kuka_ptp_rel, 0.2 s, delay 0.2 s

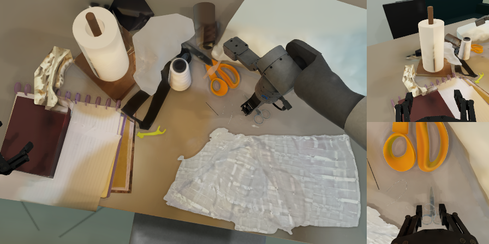R joints 82 12 -118 -64 106 60 -7, 455 -61 18, -1 3 -100, 73 -69 -2, 29. L joints 54 21 -50 -108 -37 -3 -59, 264 429 179, 88 -39 -26, -41 -91 -2, 72. Camera 173 65 999, 21 4 -98, 17 -99 0

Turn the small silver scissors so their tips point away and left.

R: PTP_REL {A1 4.59, A2 1.03, A3 -1.16, A4 -3.28, A5 5.05, A6 0.70, A7 -1.82}
R: GRIP(72.4)
